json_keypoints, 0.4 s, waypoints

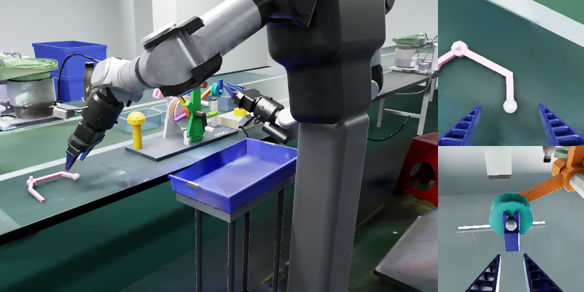R 425 -116 186, 96 5 27, -5 100 0, 28. L 437 501 56, 54 25 -81, 48 -88 5, 69. Camera -569 1004 473, 64 -69 -33, -73 -68 1
{"right": {"points": [309.8, -121.3, 153.3, 426.2, -139.7, 186.1, 423.9, -92.1, 186.3]}, "left": {"points": [373.1, 470.9, 152.4, 458.8, 462.0, 57.8, 416.1, 539.8, 53.5]}}

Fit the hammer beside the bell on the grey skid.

{"right": {"points": [309.8, -122.4, 153.4, 426.4, -139.8, 186.0, 423.7, -92.0, 186.1]}, "left": {"points": [377.0, 472.4, 146.8, 457.4, 473.5, 51.8, 425.8, 531.2, 48.5]}}
